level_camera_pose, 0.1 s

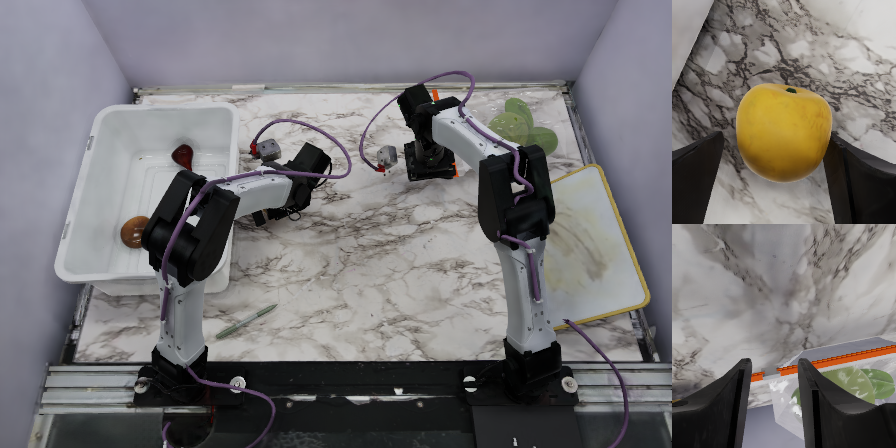R 229 915 666, 15 96 22, -10 -21 97, 37. L -160 942 583, -44 72 53, 85 14 51, 74. Camera 970, -1 87 50, 100 2 0
R557729417515596522490479597037 L460735396456572553585514551074

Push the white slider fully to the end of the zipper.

R558730415515597521490480598038 L460735396456572553585514552074
